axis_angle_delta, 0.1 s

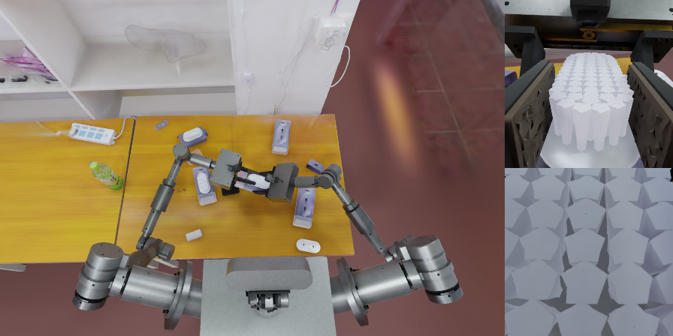R 394 -1 121, 23 76 -61, 96 -30 0, 75. L 399 21 164, -30 -94 -13, -95 30 2, 34. Camera -50 25 1248, 41 0 -91, -2 -100 -1

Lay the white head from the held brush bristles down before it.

right position: -0.3 -1.9 -0.9; rotation: -0.50 0.56 -0.67 0.6; gripper: 7.0
left position: 1.0 3.4 0.6; rotation: 0.05 -0.99 0.14 1.0; gripper: 3.0
